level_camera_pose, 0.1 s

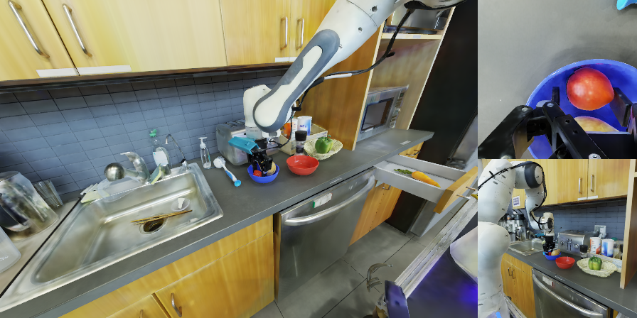R 53 350 568, 0 100 -1, -56 1 83, 54. Camera 538, -5 43 90, 99 11 0
R513587392500600499444501583054

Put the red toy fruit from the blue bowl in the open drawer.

R512589393500600500443500582054
